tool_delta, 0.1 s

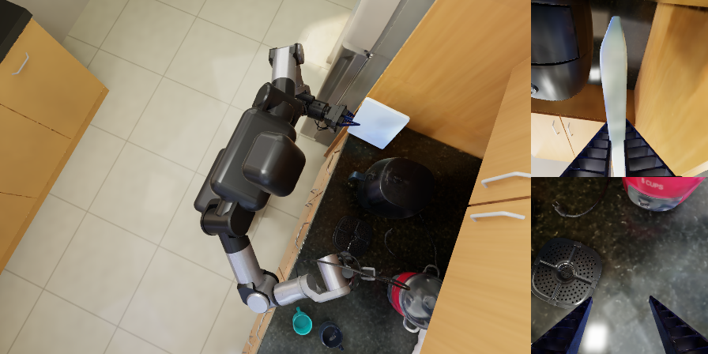R 329 1223 -134, 49 87 -2, -5 0 -100, 75. L 401 1234 472, 86 -26 -45, 49 13 86, 14. Camera 1353, 0 98 19, 100 0 0

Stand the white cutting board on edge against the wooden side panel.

R500500500500500500499 L503581520488502508486
